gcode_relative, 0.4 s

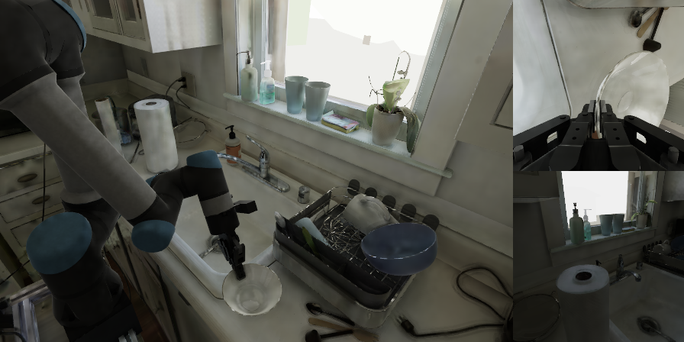R 288 -234 84, -11 -55 -83, -17 -81 56, 5. Camera 2 -587 665, 59 60 -54, 72 -69 1

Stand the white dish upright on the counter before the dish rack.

G91 G1 X0.0 Y-12.5 Z-34.1 A0.0 B0.0 C0.0 S0.0
